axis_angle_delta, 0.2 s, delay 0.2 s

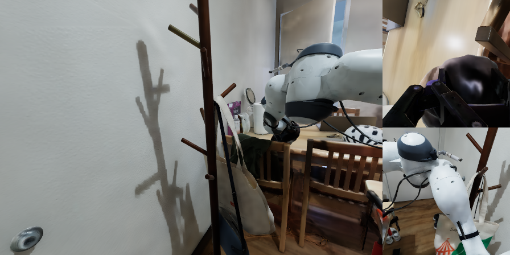R 422 -605 198, -31 -74 -60, -28 67 -69, 60. Camera 297 562 502, 62 -75 -24, -78 -62 -10

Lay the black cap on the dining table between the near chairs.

position: 3.5 -1.0 -0.1; rotation: -0.04 -0.78 -0.62 21.9; gripper: 2.1
